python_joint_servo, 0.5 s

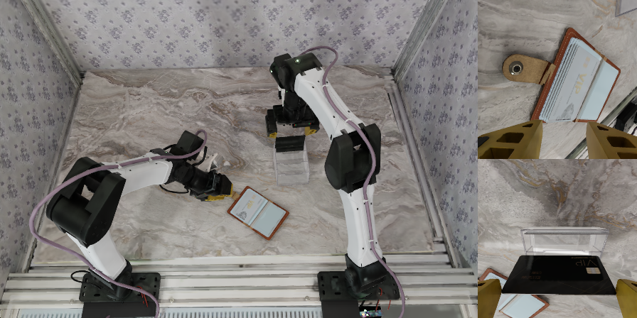R joints 21 129 127 -90 0 17, 394 -150 136, -5 -3 -100, 8 -100 2, 84. L joints -32 99 51 -21 41 -33, 239 37 58, -10 -69 -71, -7 -71 70, 29. Camera -166 -7 970, 50 0 -87, 0 -100 -1
right.servo_j([0.374, 2.259, 2.209, -1.570, 0.003, 0.304])
right.gripper.move(0.084)
left.servo_j([-0.565, 1.733, 0.894, -0.366, 0.707, -0.570])
left.gripper.move(0.029)

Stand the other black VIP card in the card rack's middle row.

right.servo_j([0.372, 2.260, 2.197, -1.595, -0.007, 0.294])
right.gripper.move(0.081)
left.gripper.move(0.028)
